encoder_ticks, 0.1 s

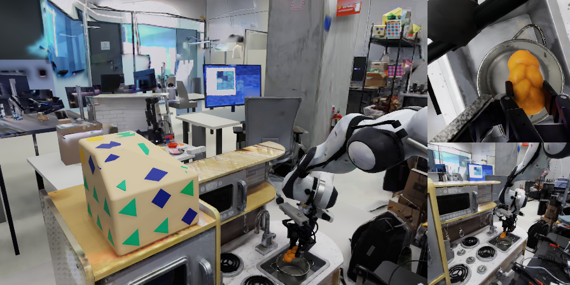R joints -4 63 -19 -88 53 137 50, 629 -177 50, 9 30 -95, 96 -29 0, 37. Camera 63 674 777, 75 -60 -28, -62 -78 0
2002,2763,1837,1051,2653,3602,2621,37

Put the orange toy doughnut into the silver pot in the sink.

1996,2778,1842,1060,2660,3611,2624,0
